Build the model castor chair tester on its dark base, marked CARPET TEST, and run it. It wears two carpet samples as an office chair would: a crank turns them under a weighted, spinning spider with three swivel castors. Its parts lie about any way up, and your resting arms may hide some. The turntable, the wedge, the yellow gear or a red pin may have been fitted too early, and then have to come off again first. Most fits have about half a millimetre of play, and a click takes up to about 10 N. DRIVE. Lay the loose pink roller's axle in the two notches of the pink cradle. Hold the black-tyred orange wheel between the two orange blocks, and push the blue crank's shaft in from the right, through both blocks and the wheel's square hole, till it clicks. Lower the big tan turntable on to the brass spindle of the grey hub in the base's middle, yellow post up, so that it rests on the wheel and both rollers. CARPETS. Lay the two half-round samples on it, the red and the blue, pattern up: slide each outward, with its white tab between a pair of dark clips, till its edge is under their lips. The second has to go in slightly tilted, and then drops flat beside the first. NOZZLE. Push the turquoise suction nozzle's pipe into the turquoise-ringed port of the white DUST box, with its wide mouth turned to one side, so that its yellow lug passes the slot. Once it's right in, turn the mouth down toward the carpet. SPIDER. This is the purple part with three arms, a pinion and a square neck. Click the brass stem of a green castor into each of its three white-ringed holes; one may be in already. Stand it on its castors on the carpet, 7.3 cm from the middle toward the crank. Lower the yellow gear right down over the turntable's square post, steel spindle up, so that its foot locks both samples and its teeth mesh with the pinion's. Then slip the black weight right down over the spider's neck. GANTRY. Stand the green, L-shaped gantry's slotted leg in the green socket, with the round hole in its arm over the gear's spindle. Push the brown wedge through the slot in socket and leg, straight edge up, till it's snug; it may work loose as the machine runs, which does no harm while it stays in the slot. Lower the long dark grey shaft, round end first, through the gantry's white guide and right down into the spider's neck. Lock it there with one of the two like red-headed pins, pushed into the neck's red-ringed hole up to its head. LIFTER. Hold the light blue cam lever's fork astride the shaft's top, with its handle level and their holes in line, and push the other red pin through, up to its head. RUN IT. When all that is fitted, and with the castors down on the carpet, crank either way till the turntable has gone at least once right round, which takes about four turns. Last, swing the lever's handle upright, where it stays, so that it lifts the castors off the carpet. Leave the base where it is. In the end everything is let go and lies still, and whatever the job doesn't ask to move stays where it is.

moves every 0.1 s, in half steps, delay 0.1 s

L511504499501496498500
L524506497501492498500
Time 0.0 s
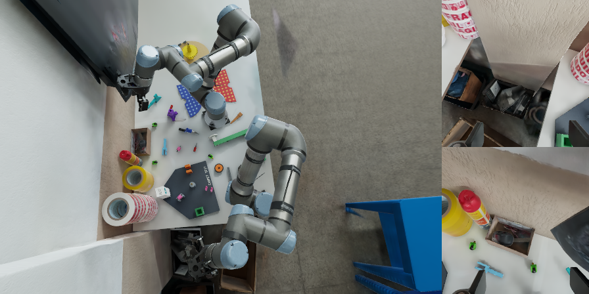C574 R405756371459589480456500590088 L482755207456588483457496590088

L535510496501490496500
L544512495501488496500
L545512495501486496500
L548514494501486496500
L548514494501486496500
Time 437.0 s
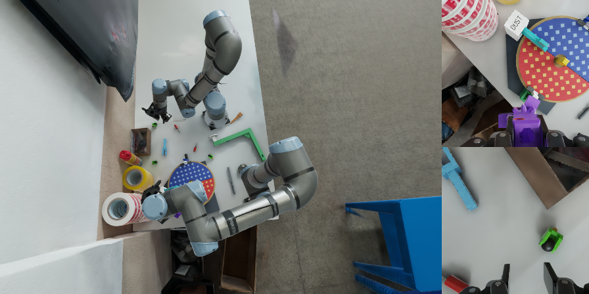C574 R411845385482595476412495548039 L457763254501600501557499582027

R479500502496514501500
R479498502496514501500
R480498502496512499500
R481498500496510499500
R483498501496510499500
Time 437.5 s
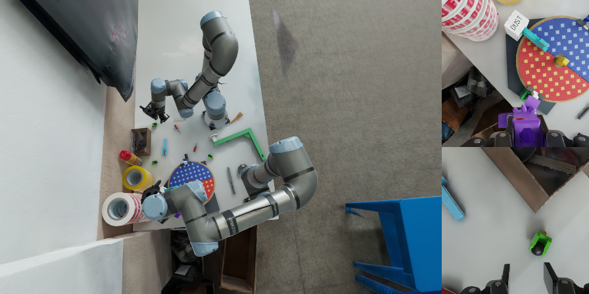C574 R408845385480595475416496554039 L457763254501600501557499582027

R485498502496508499500
R487500502496508499500
R487500502498508499500
R489500501498506499500
R489500501497506501500
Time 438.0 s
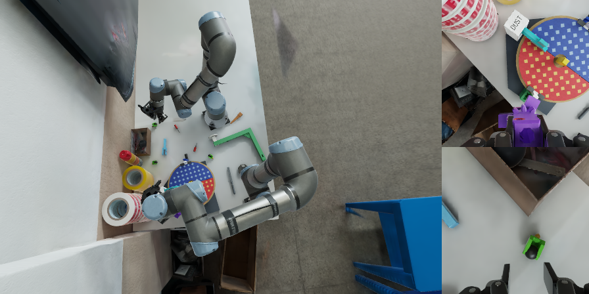C574 R405845385479594474419498558039 L457763254501600501557499582027

R491500501
R491500501497506501500
R491500501
R491500501
R491500501498506499500
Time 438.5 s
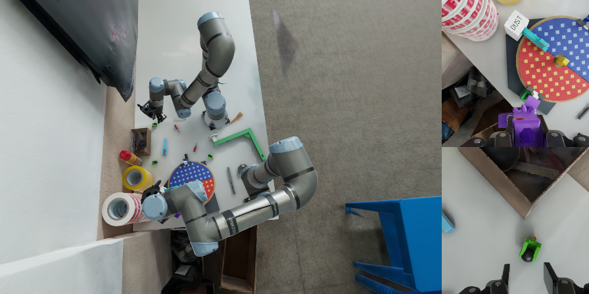C574 R404845385478594474420498560039 L457763254501600501557499582027

R491500501
R491500501498506499500
R491500501
R493500502
R493500502
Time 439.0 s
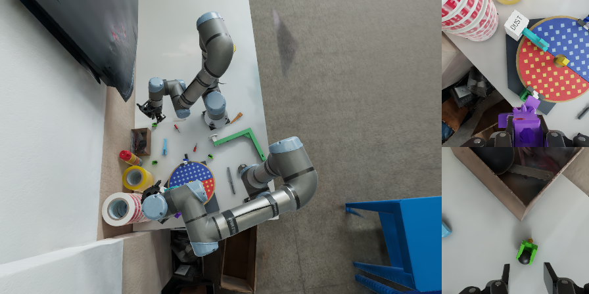C574 R403845385477594473422499562039 L457763254501600501557499582027

R496500501
hold
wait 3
R500504500498516499500
R499510496499530497500
R500514494499542497500
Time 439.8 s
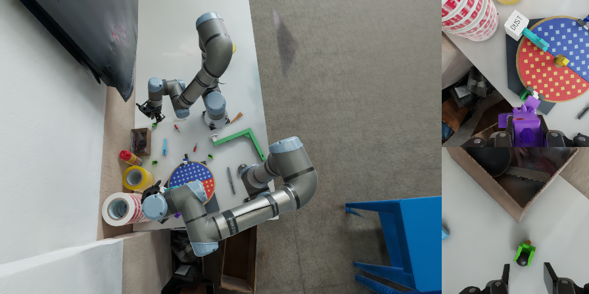C574 R402844385476593473423499564039 L457763254501600501557499582027

R502518492499550497500
R500522492499552497500
R500522492499550497500
R500522494501544498500
R498522493501532498500
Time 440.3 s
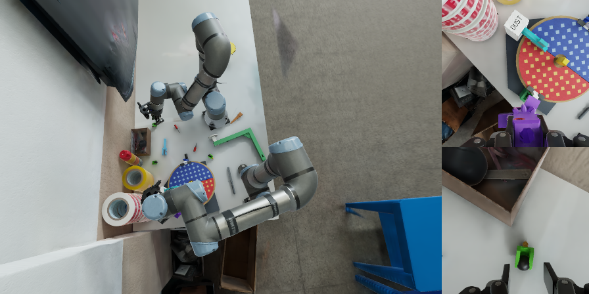C574 R402847384472594479441501581039 L457763254501600501557499582027

R497522495500522500500
R497520495500514500500
R497520497500508500500
R499518497
R499516497500504500500
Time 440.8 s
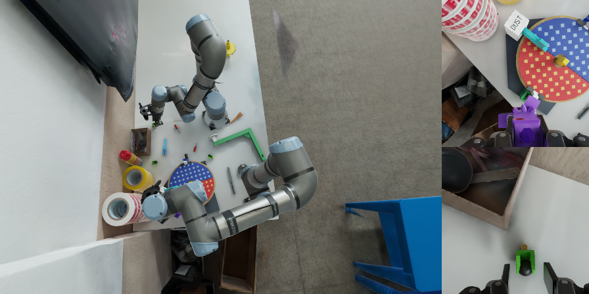C574 R401850383470594482451501587039 L457763254501600501557499582027

R499516497
R499514497
R499512497501504498500
R498512499
R500510500
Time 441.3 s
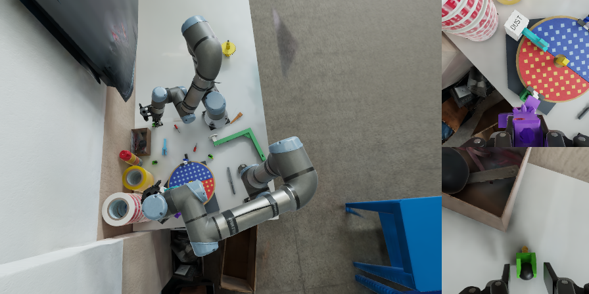C574 R400852383470594483453501588039 L457763254501600501557499582027

R498508499
R499508497
R499508497
R499508497
R499508497
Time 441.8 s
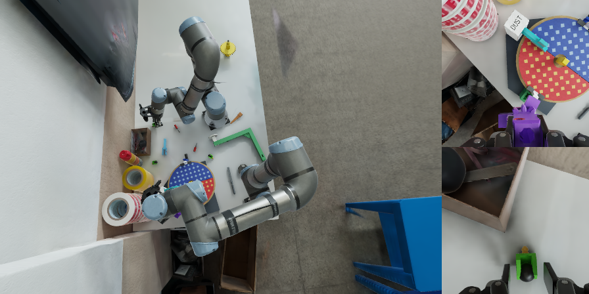C574 R400853383470594483454501589039 L457763254501600501557499582027

R498508499
R498508499
R498508499
R498508499
R498506499
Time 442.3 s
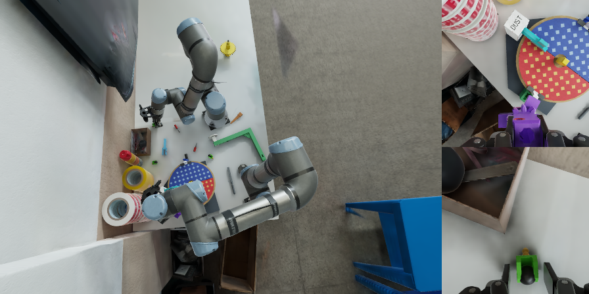C574 R400854383470594483454501589039 L457763254501600501557499582027

hold
R500502500500500500461
R500500500500500500461
R500500500500500500461
hold
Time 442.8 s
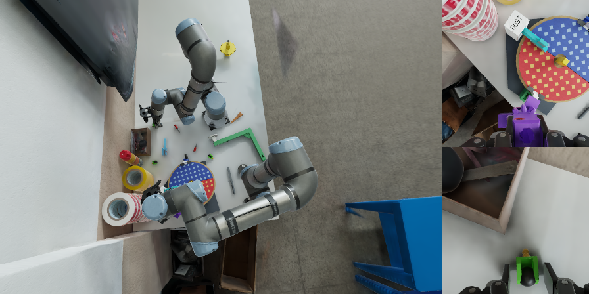C574 R400855382470594483454501589035 L457763254501600501557499582027

R500500500500500500469
R500500500500500500478
R500500500500500500478
R500500500500500500478
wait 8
L503506511506494495490
L506512521513488492490
L509518532519482487490
L507516530518482489490
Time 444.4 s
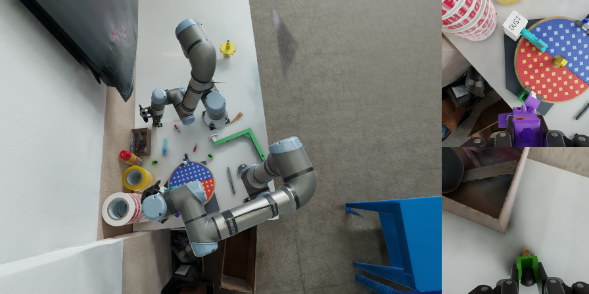C574 R400855382470594483454501589022 L457763255502600503556496583027

L509518532521480488490
L510518535521478488490
L509520538523476486490
L508518534519480487490
L508520534519478485490
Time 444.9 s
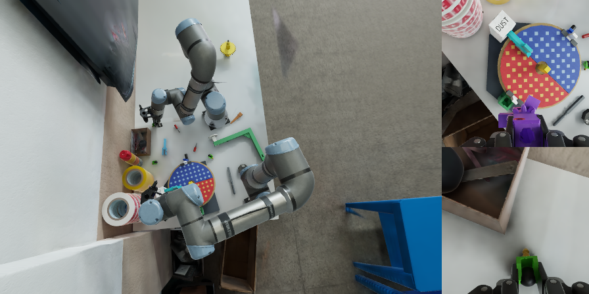C574 R400855382470594483454501589022 L459766259507599513547485587027

L508522534520478483490
L509524537522476484490
L509520532519478485490
L508522534519478485490
L509524537520478483490
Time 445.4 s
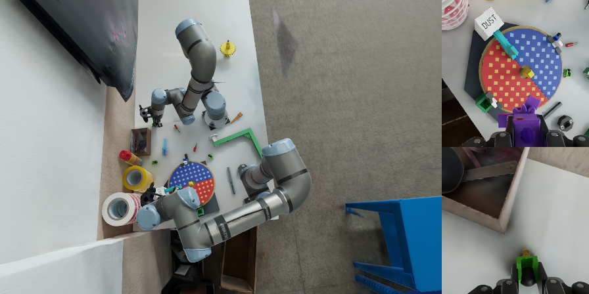C574 R400855382470594483454501589022 L460769265513596526534471590027

L509526538522476482490
L508524534519478485490
R502488501 L507522532517480485490
R502476501 L506522527517480486490
R502464501 L506520527515480486490
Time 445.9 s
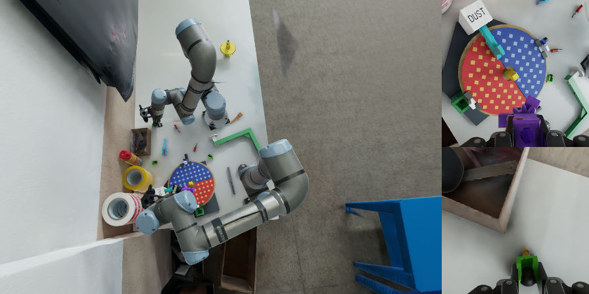C574 R400855383470594483454501589022 L461773270517591537521460589027

R500456500 L504520526515480486490
R500454500 L504520526515482486490
R513462500497494503490 L504520526515482486490
R523470499492490504490 L505522525515482486490
R534478500490486505490 L505522525515482486490
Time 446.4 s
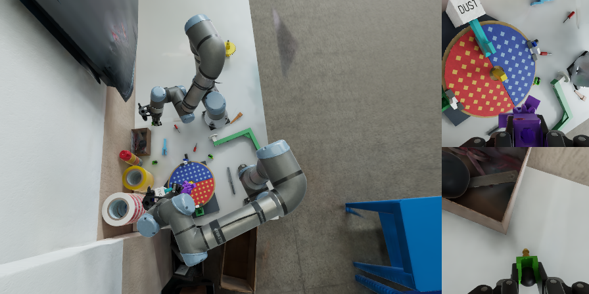C574 R400849383470594483454501589022 L461775274519587545510452587027

R544486501488482505490 L505522525516480484490
R544488501486482504490 L505520525515482486490
R544486495486482504490 L503520524513482485490
R542484486486482504490 L504518522513482485490
R541482482486480506490 L502518521513482485490
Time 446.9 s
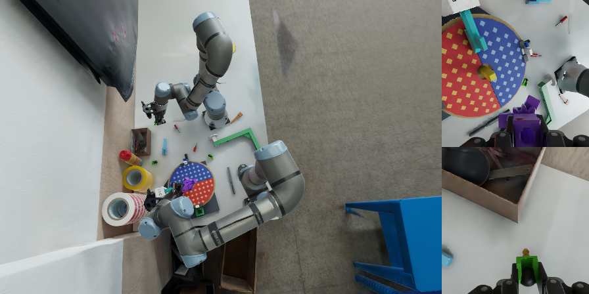C574 R406847382470592475446505584022 L462779278521582554498446584027

R539480477486480506490 L502518521513482485490
R539478475486480506490 L502518521513484485490
R534480477488482505490 L502516520512486487490
R531478474489484503490 L501516517510486488490
R525474472491486503490 L502514515509488490490
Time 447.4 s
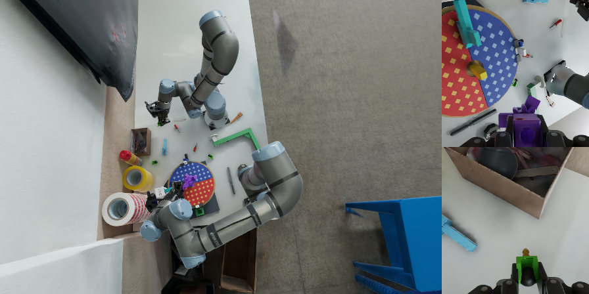C574 R412844379470589465438510578022 L462781281522577561487441579027

R524472470491486503490 L500514513509488490490
R523470467491486503490 L500514513509488490490
R521468467491486503490 L500514513510488488490
R521468467491488501490 L500514513510488488490
R521468467491488501490 L500514513510488488490
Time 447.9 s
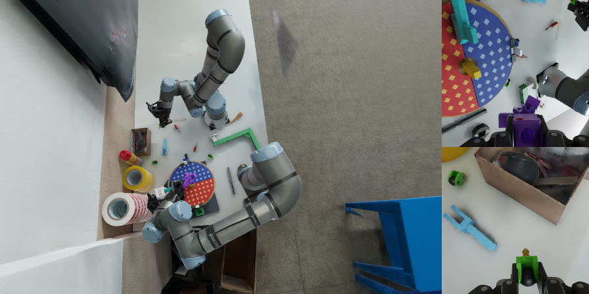C574 R415840375472587459433512573022 L462783283521573565480438576027

R518470468491488501490 L500512513507488490490
R517468467491488501490 L500512513507488490490
R515466465491488501490 L500512513507488490490
R515464465493488502490 L500512513507488490490
R513464464493490502490 L501512511507488490490
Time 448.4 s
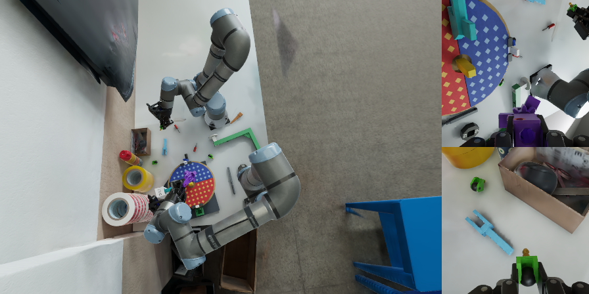C574 R418835370474585454428515568022 L462785285521569570471436571027

R513464464493490502490 L499512510509488490490
R513464464493490502490 L499514510509488490490
R513462464493490502490 L499514510510488488490
R513464466493490502490 L499512510507488490490
R513464466493490502490 L499512510508490488490
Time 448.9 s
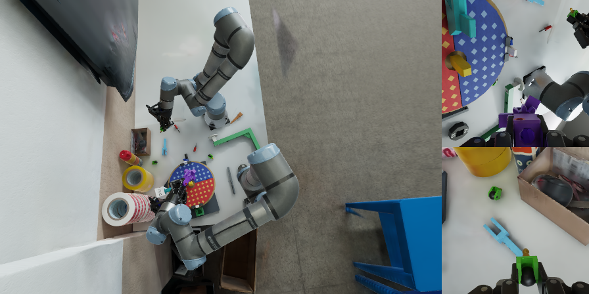C574 R420830365476583449424516563022 L462787286520564574464435567027

R513464466493490502490 L499512510507490490490
R513464464493490502490 L499512510508490488490
R513464464493490502490 L499512510508488488490
R513464464493490502490 L499512510508488488490
R513464464493490502490 L497512510510488488490
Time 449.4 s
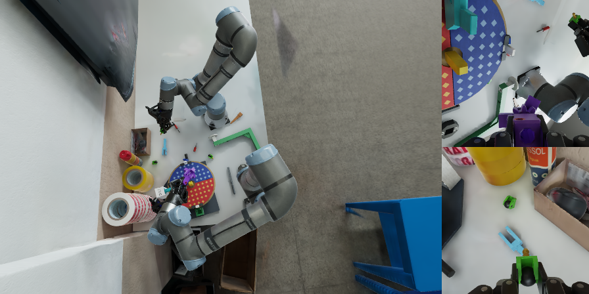C574 R421825361477581446421518559022 L462788288520561577458435563027

R511464464493490502490 L497512510509488490490
R511464466493490502490 L497512510509488490490
R511464466493490502490 L498512508507488490490
R513464464493490502490 L498512508507488490490
R513464464493490502490 L498512508508488488490
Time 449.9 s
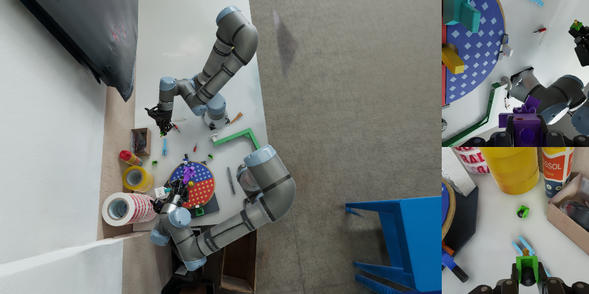C574 R423820356479579442418519554022 L461790289518556581450434557027

R513464464493490502490 L498512508508490488490
R514464462493490502490 L498512508508490488490
R514464462493490502490 L498512508508490488490
R514464462493490502490 L498512508508488488490
R513466464494492500490 L498512506507488490490
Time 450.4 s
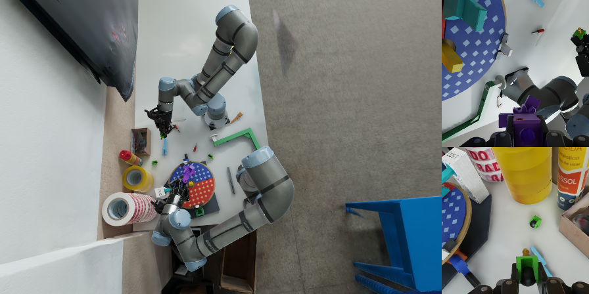C574 R425815350482577439415519550022 L461792290517552584444435552027

R515466465494492500490 L496512505507488490490
R515468465492490500490 L496512505507488490490
R517468466491490501490 L496512505508490488490
R518466464491490501490 L494512505508490488490
R518466464493490502490 L494512505508490488490
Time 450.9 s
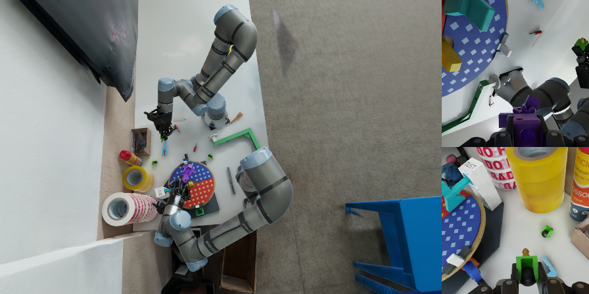C574 R427810345485575435413521545022 L460794291514548586437437546027

R518466464493490502490 L496512505508488488490
R518466464493488502490 L496512505508488488490
R517468466493490502490 L496510505508488488490
R520468464493488502490 L497510503508490488490
R522470465491488501490 L495510503508490488490
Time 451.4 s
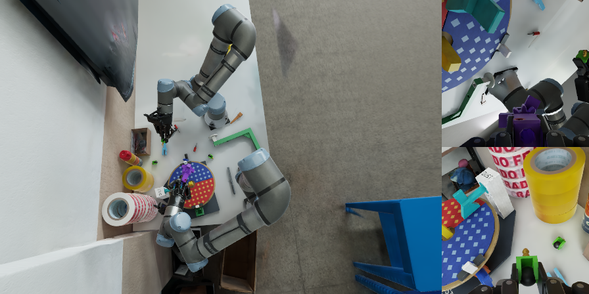C574 R430805339488572432410522539022 L459795292512544589431439539027

R522470463491488501490 L495510503508490488490
R524470464491488501490 L495510503508488488490
R525472462491488501490 L495512503508488488490
R527472462491486501490 L495512503508488488490
R527472462491486501490 L495512503510488488490
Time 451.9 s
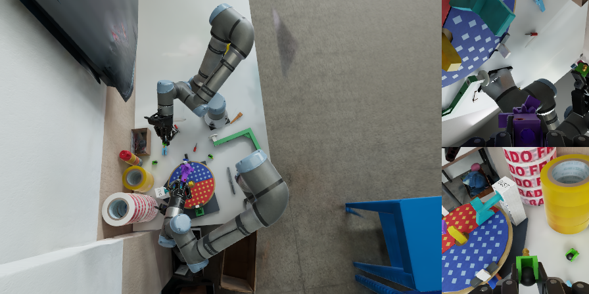C574 R433801334491569428408522532022 L459797292510539591425442533027

R526474464491488501490 L496510501507490490490
R528478465491486501490 L496510501507490490490
R531482468491486501490 L496510501508490488490
R535486467491486501490 L494512500508490488490
R539490468491484501490 L494512500509488486490
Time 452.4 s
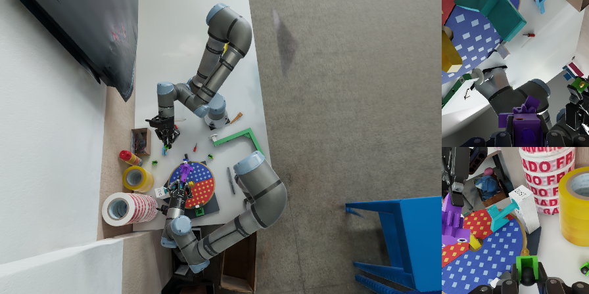C574 R437798329496566425406523525022 L458799293507535593421445526027

R541492469489484501490 L494512500509488486490
R541494469489484501490 L494512498509488486490
R541494469489484501490 L494512498511488487490
R535496475491486501490 L496508499507490490490
R534500477493488502490 L494510498507490490490
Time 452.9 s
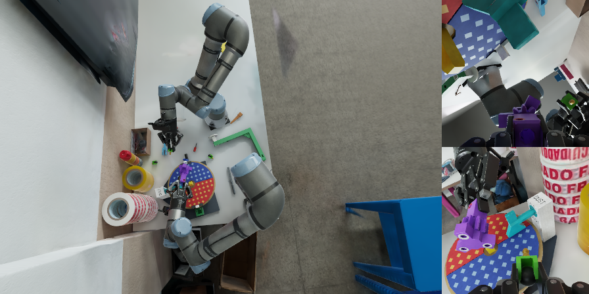C574 R442796325501562422404523517022 L457800292504531595416449520027

R534506477493488502490 L494510498508490488490
R536510478493488502490 L494510498508490488490
R536512478494488500490 L494510498508490488490
R534512479494490500490 L494510498508490488490
R531510480494490500490 L494510498508490488490
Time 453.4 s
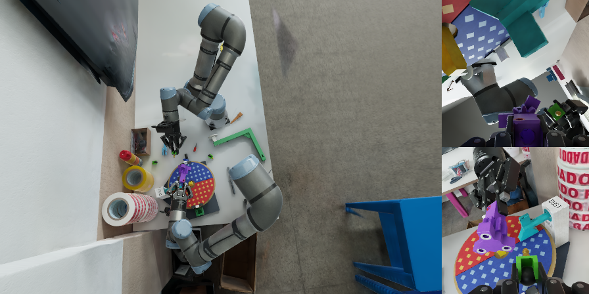C574 R447797321506559419403522509022 L456802292500527596412454513027

R529510482494492500490 L494508498507490490490
R528510484496492501490 L494508498507492490490
R523508486496492501490 L496506499505492491490
R517508486497494501490 L497506497505494491490
R511506485 L497506497505494491490
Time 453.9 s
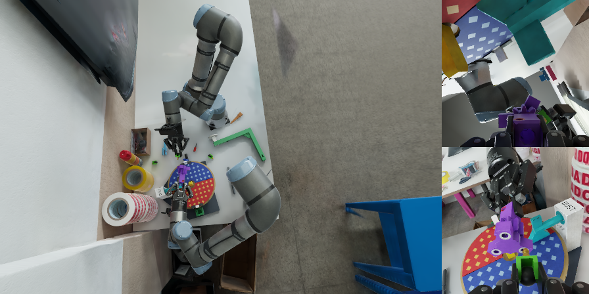C574 R452798318509556418403522504022 L455803292497524597410458508027

R507504483 L495506496505494491490
R505504485 L495506496507494492490
R505504485 L495506496507494492490
R502502486 L497506497506494494490
R502502486 L497506497504494493490
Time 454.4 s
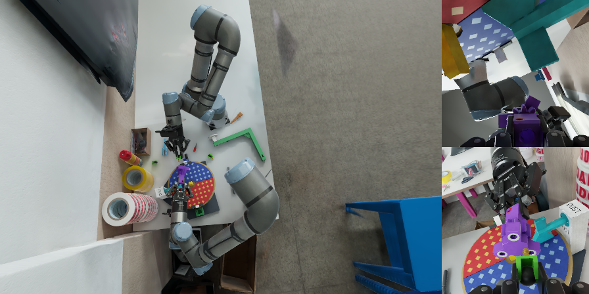C574 R453799316510556418402522503022 L454804291495521598408462504027

R502502488 L497506497504494493490
R502500488 L499504497504494495490
R501500490 L499504497504496495490
R501500490 L499504497504496495490
R501500490 L499504497504496495490
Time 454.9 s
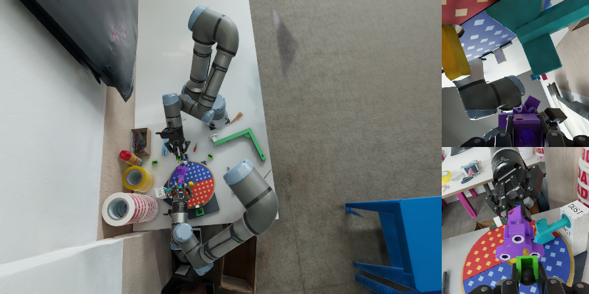C574 R453799314510556418402522503022 L454805291493520598407464501027

R501500490 L499504497502496494490
R501500490 L498502499
R501500490 L498502499501496496490
R501500490 L496502499
R500500492 L497502497503496497490
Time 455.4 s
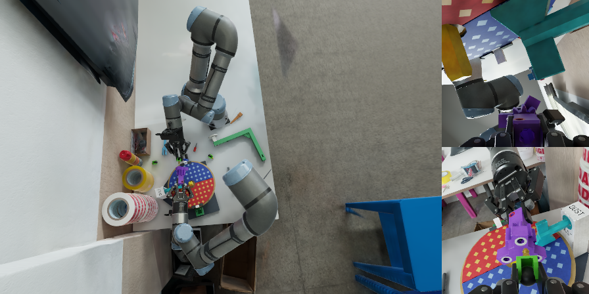C574 R453799313510556418402522503022 L454805291492519598406467498027

R500498492 L497502497
R500498492 L499504497
R500498494
R502498494
R501500496
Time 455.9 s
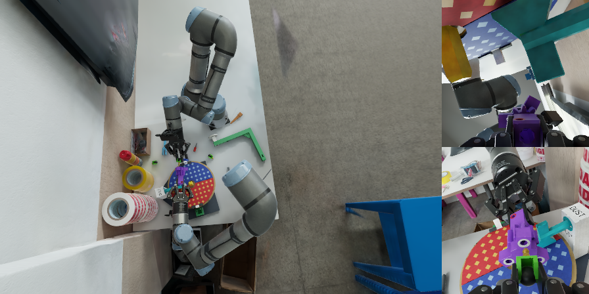C574 R453799312510556418402522503022 L453806290491518598405468497027

hold
hold
hold
hold
hold
